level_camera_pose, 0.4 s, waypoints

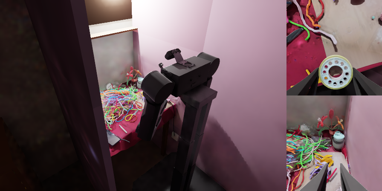R 114 704 1322, -58 42 70, 77 0 64, 22. L 81 884 1110, -20 89 41, 91 1 42, 58. Camera 944, 0 56 83, 100 0 0
R528676581442542570577500564022 L520721528480589541591501542058

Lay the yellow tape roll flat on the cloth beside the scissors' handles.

L494722501479591537587501548045
